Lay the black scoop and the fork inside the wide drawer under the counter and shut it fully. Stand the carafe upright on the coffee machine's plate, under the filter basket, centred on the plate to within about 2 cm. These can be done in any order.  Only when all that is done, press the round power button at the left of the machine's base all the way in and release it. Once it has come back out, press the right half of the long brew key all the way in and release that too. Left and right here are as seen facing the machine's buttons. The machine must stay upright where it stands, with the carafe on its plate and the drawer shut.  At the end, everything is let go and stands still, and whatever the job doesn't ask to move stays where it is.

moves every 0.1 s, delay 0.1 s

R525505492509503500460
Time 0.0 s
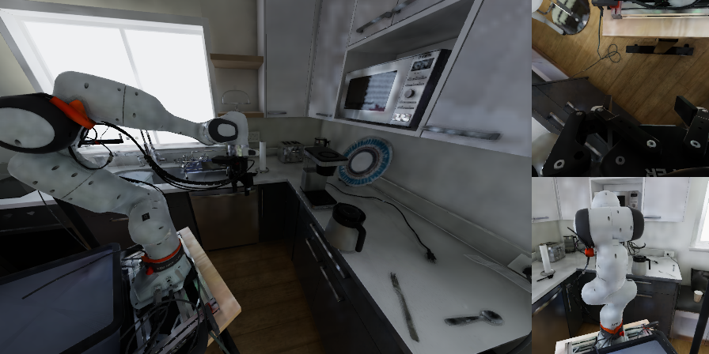C527 R468597389502596472428521567087e374512335

R550509484517506500460
R571514476524508500460
R581517470527508500467
R584517471526508498477
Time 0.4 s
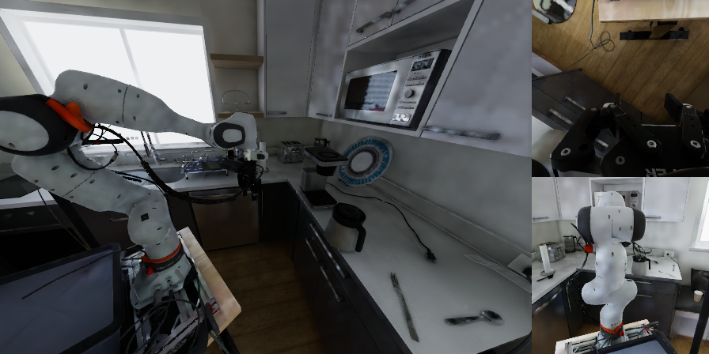C527 R481599385502599488433510573060e377511335

R586515474523508496487
R587514476520508493500
R588514477518508491500
R590515476516508488500
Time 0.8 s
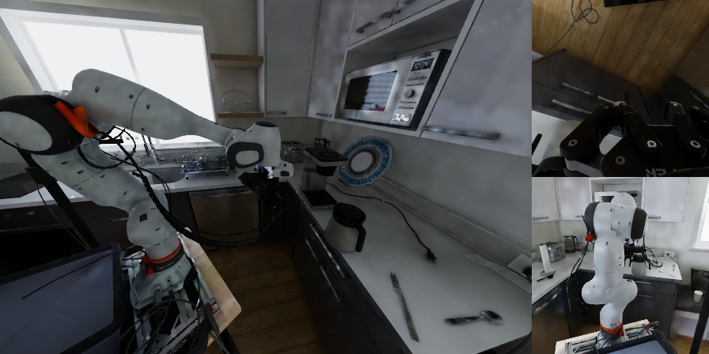C527 R505604375507599514441493580041e388509338

R590515474514508486500
R591515474511509483500
R592515474509509481500
R592515474506509478500
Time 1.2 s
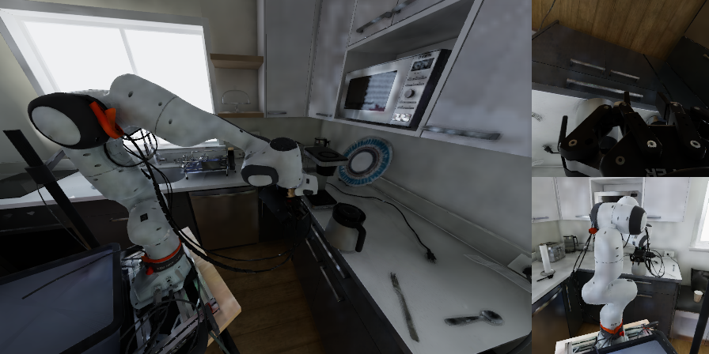C527 R530608367524593529448487585041e403508344

R593516473504510475500
R589515473502510474500
R568512478499507480500
R566511478498507480500
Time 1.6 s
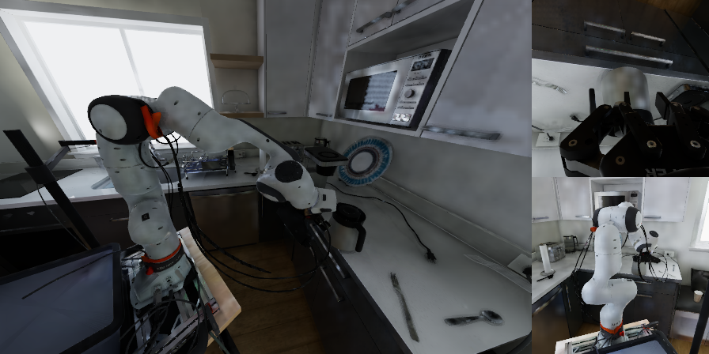C527 R554612360548581533456490589041e418511353

R552507482497506484500
R556505480498507481500
R547505482498506483500
R554506480498507480500
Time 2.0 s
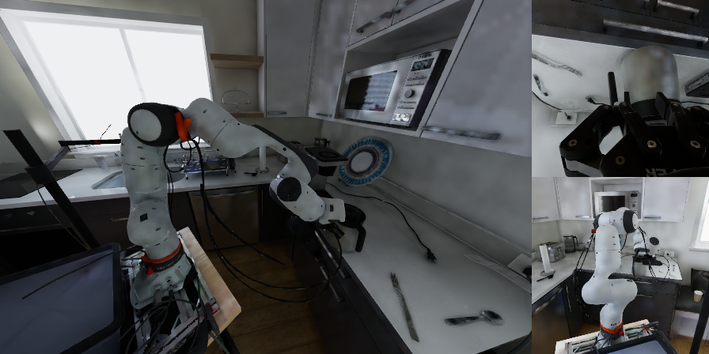C527 R568615356564571529462497592041e430516361

R547506481498506483500
R535504486497504489500
R523502491497502494500
R514498497497500497500
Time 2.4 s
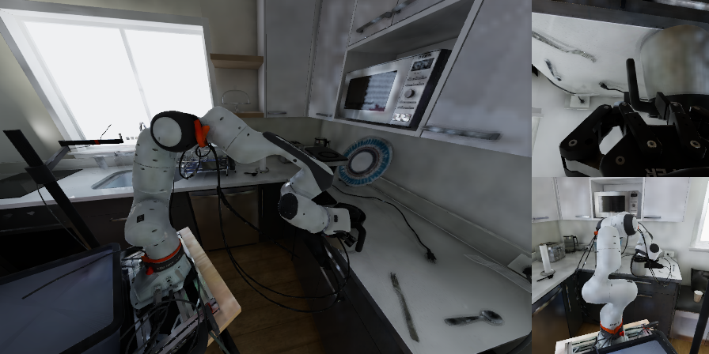C527 R579618351575561525468501595041e438521363

R509496499498500497500
R506496499498499498500
R504496498
R503498498
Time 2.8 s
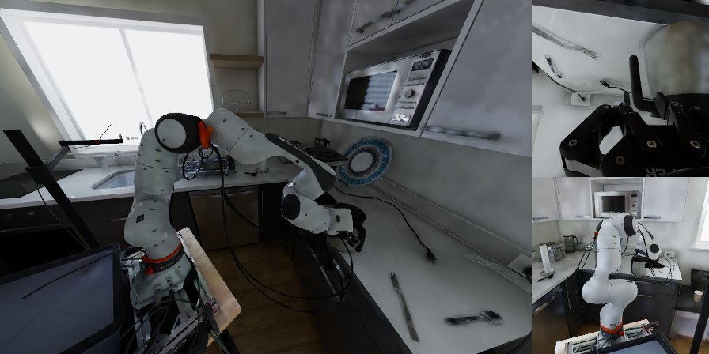C527 R581617351576560524467503595041e440523364

R502499498
hold
hold
hold
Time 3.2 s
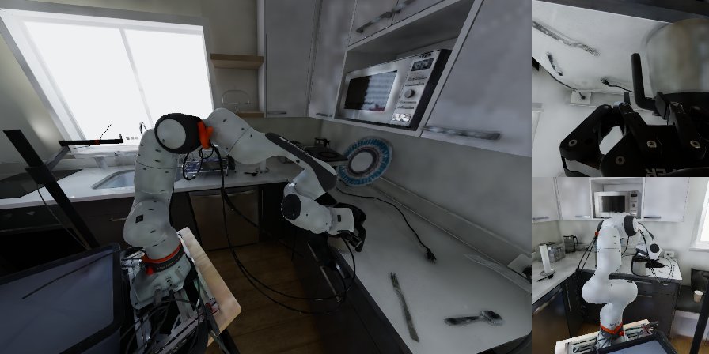C527 R582617350577560524467504594041e440523363

hold
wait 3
R509507503
R519515507
R526522510
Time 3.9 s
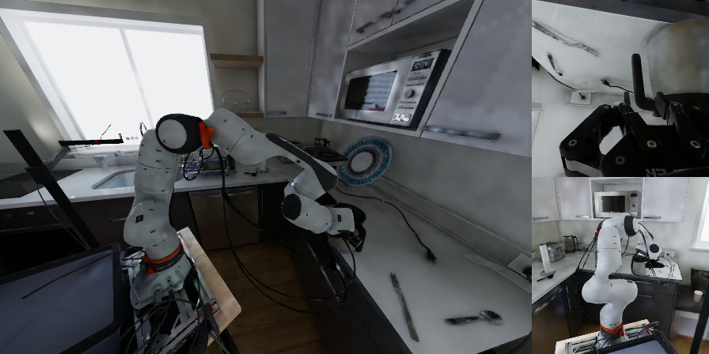C527 R583617351577560524467505594041e441524364

R531527511500499500500
R531526510
R530522508
R527517507
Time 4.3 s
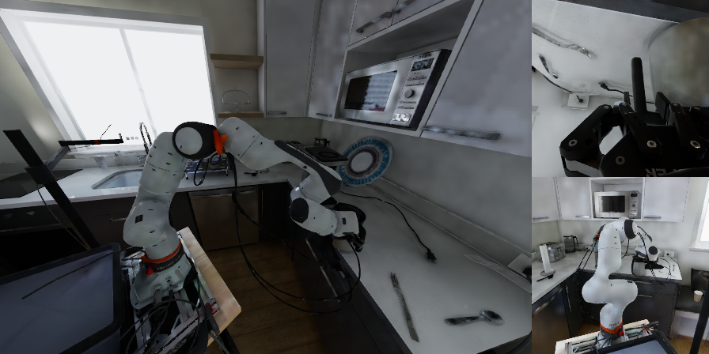C527 R589624354576560523467506594041e447530367

R525514507
R523512507503500500500
R522512508504500500500
R517508506504499500500
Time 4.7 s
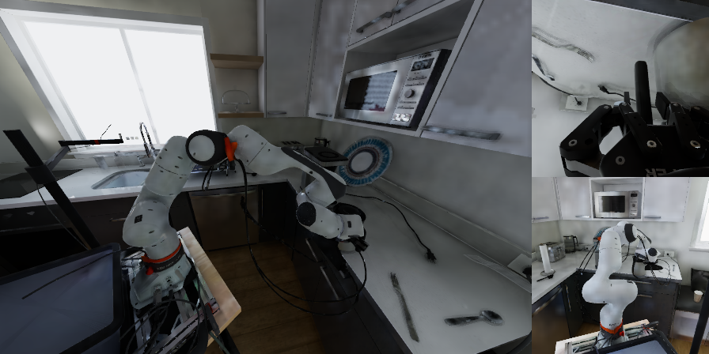C527 R596629355576561522467507594041e453536369

R512504505503499500500
R507501504503499500500
R504498504504499500500
R503497504504499500460
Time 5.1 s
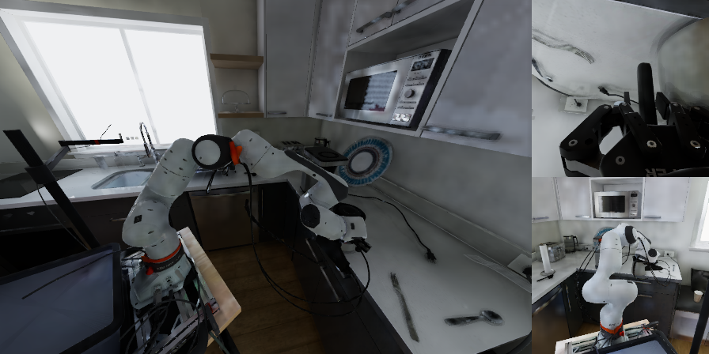C527 R598631355576561522467507594041e456539369

R502497505504499500460
R502498504503499500461
R500499503502499500471
R500499501501500500478
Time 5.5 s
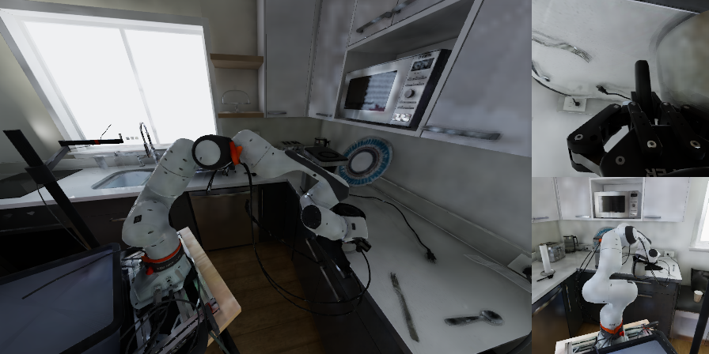C527 R599631356576560524466505594022e456539369

R500499501501500500478
R500499501501500500478
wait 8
R500490501
R500480501499500499490
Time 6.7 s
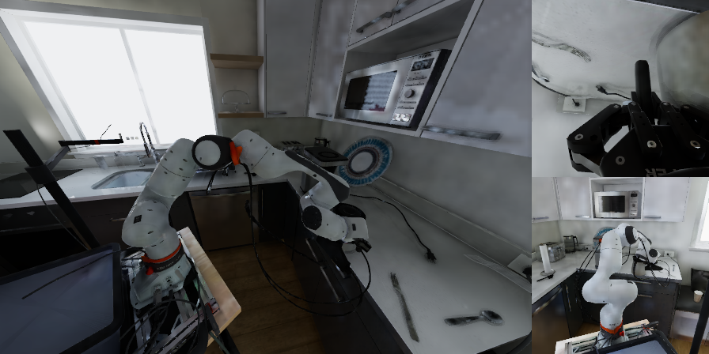C527 R599631356576560525466504594022e456539369

R502468505499498498490
R504456509499497498490
R508449517499495498490
R511445525500494497490
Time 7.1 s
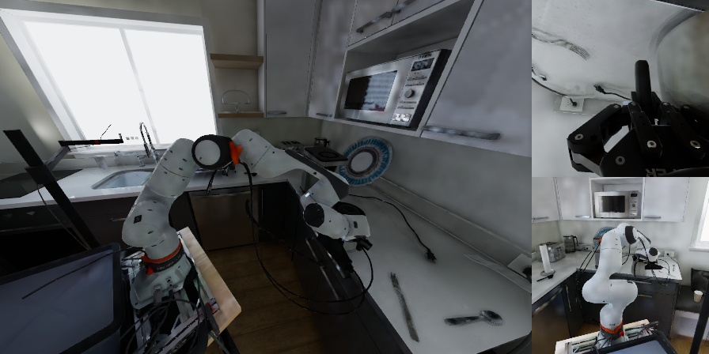C527 R600629358575561526464505593022e456539369

R515452537501490497490
R518462545502488497490
R521473550501486498490
R524481551501486498490
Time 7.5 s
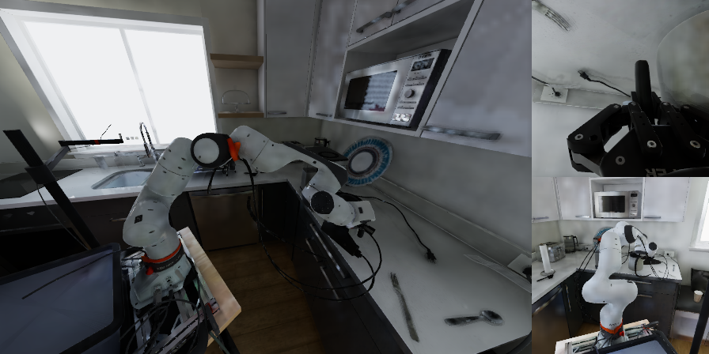C527 R604620369572561534454505588022e455538370

R527488551500487498490
R529492550500488497490
R530494549500489497490
R530493548501489497490
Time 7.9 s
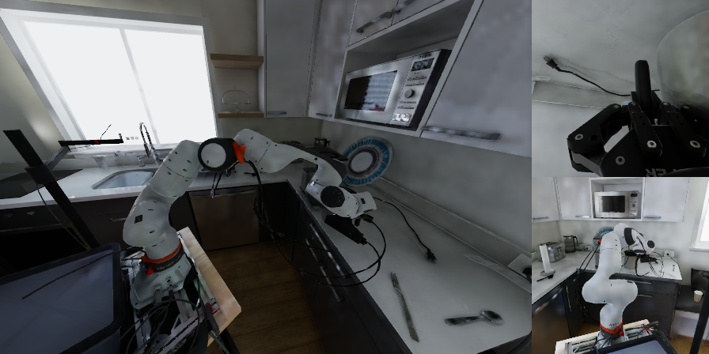C527 R608620385566561545441505580022e458543372

R525490532501493497490
R520486516501497497490
R515483503501499497490
R512481498502500497490
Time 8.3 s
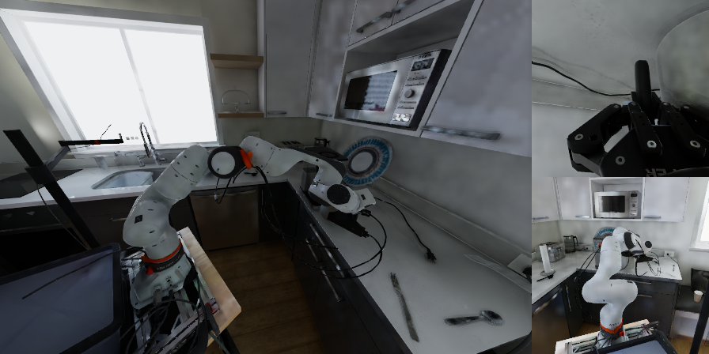C527 R612623395562561549435505576022e462550374

R510479497502500497490
R508480498502500497490
R506483500
R503489502
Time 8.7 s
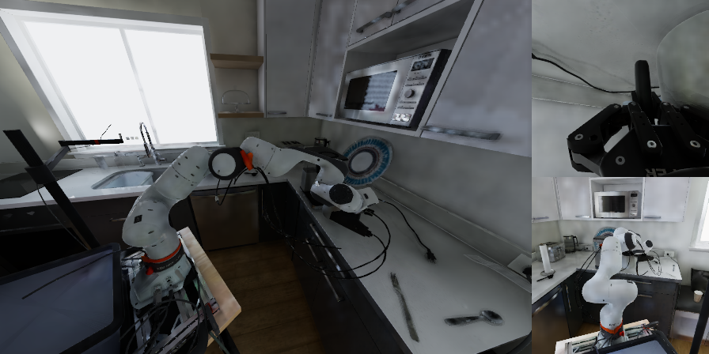C527 R614620394563560550435506576022e462550373

R500495502
R498499502
R497500501
R497500500
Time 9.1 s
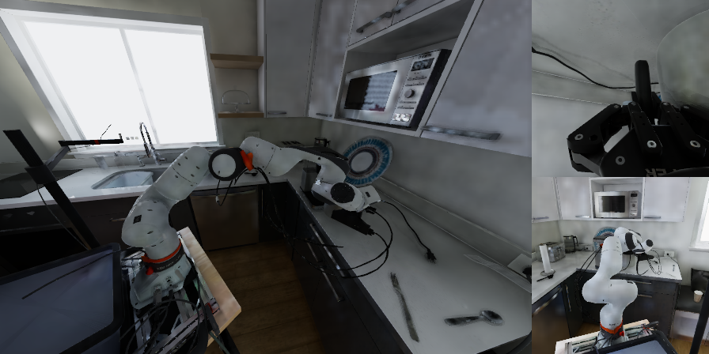C527 R615618395563559550435506575022e463551373

R498500499
R498500498
R498500499
R498500499
R497500499
R497500499
R498500499
R498499500
hold
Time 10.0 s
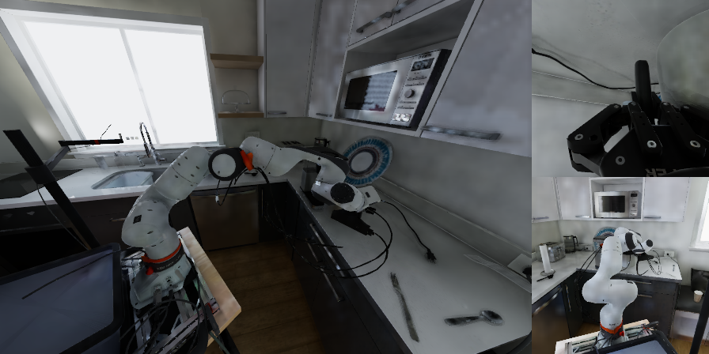C527 R615619395563559550435506575022e462550373

hold
hold
hold
hold
